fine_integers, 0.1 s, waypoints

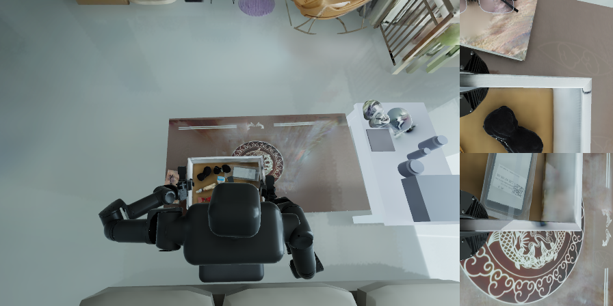R 283 -223 83, 64 1 -77, 1 -100 -1, 12. L 296 268 87, 42 0 -91, 2 -100 0, 12. Camera 7 22 1412, 34 -2 -94, -2 -100 1
28266,-22334,8316,-29432,-182,-10658,1212,29588,26806,8728,30671,276,6789,1174

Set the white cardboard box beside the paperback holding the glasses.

28290,-22163,8198,-29403,-240,-10728,0,29490,26985,8451,30714,238,6756,0
